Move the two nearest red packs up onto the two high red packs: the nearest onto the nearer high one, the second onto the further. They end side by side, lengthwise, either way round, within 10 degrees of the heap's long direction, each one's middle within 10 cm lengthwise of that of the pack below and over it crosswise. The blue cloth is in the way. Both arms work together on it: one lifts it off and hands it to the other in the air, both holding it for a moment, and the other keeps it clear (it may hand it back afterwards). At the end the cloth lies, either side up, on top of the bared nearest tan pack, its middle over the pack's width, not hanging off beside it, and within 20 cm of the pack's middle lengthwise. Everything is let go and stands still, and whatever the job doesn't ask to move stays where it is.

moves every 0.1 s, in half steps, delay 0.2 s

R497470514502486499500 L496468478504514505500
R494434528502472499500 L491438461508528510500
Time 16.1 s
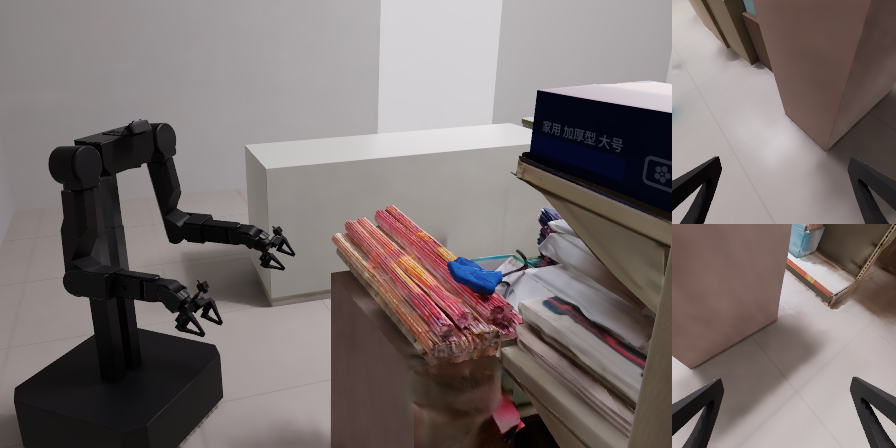C520 R407733661576553464466486407099e294709695 L457733787582553480468515407099e349709833

R488404520497468497500 L502396450505534502500
R488400518496466495500 L508384450504534500500
R490404523498466494500 L502394445504534500500
R489406521498468494500 L498402447505534502500
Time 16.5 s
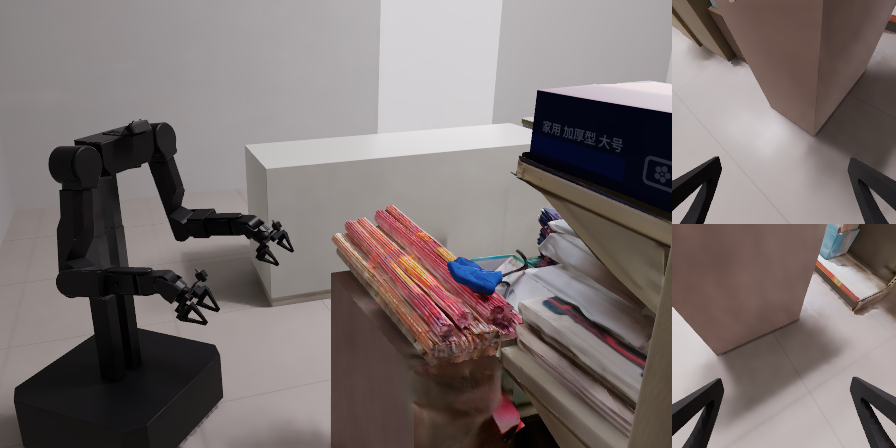C520 R406722669582556486489491401099e291707689 L454721778570563466446516417099e356707836

R492404518496470495500 L497404449506534504500
R496398517495468493500 L500400451508534503500
R500394517496468491500 L500402451508534503500
R496402517496470495500 L500406451506534504500
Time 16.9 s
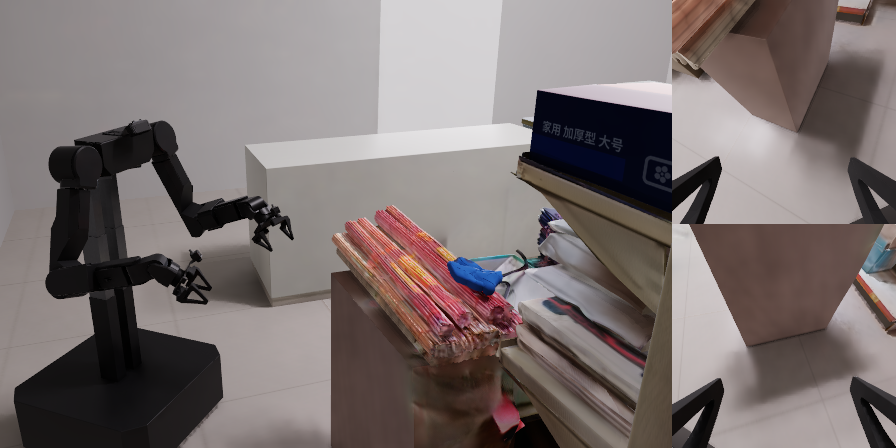C520 R403707678582556510515496401099e289702678 L452704767554570454425515435099e371701836

R495406521496468495500 L498410451507534506500
R495404526495466493500 L501414452509532505500
R494408524496468495500 L501420452509532507500e598418502
R493412526497468497500 L499422453510532509500e597406507
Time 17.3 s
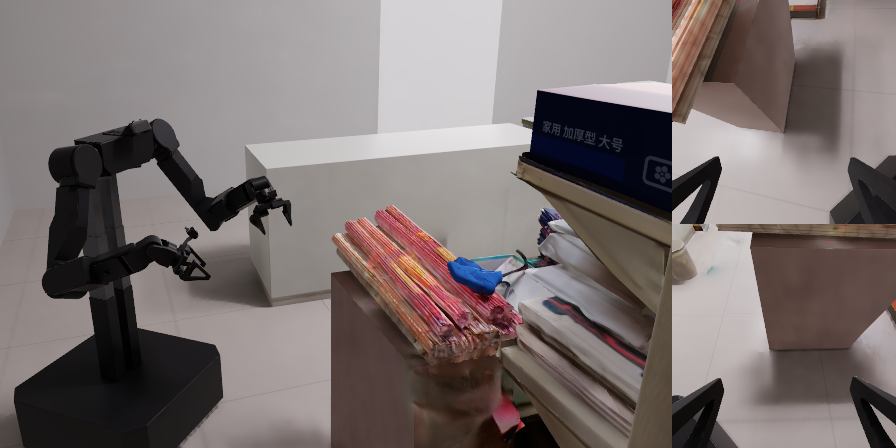C520 R401689684577554534541499409099e294694666 L449683754534575443409511461099e391688833

R494414528497468497500 L506426465515530505500
R494414528496468495500 L501424454508532510500
R492414529498466494500 L498428451512532508500e587360502
R491418527497466497500e535426437 L509428464515528505500e577352498
